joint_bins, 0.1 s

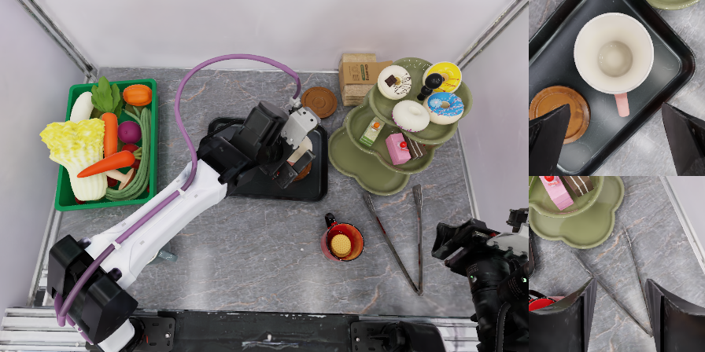R joints -7 35 47 -41 11 6, 221 -359 234, 82 -29 -49, -33 -94 0, 51. L joints -38 117 99 -32 7 8, 402 -32 140, 45 -49 -75, -75 -66 -1, 92. Camera 150 2 766, 31 0 -95, 2 -100 0

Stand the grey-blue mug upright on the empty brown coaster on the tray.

128 128 128 128 128 128 138 130 116 114 129 130 131 255
